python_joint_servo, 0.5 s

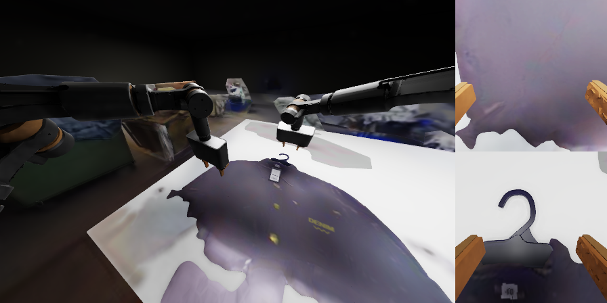R joints 38 88 126 51 111 -58 -105, 752 -331 109, 42 -28 -86, -54 -84 0, 58. L joints -50 95 15 -68 -121 78 -30, 566 49 115, 17 -12 -98, -62 -79 0, 72. Base. Camera 184 1 437, 85 -1 -53, -1 -100 1
right.servo_j([0.669, 1.532, 2.207, 0.890, 1.946, -1.008, -1.832])
right.gripper.move(0.058)
left.servo_j([-0.877, 1.657, 0.266, -1.180, -2.112, 1.353, -0.522])
left.gripper.move(0.072)
base.move(0.000, 0.000, 0.000)

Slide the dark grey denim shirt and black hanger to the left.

right.servo_j([0.694, 1.535, 2.212, 0.904, 1.948, -1.012, -1.827])
right.gripper.move(0.057)
left.servo_j([-0.894, 1.637, 0.257, -1.192, -2.116, 1.360, -0.525])
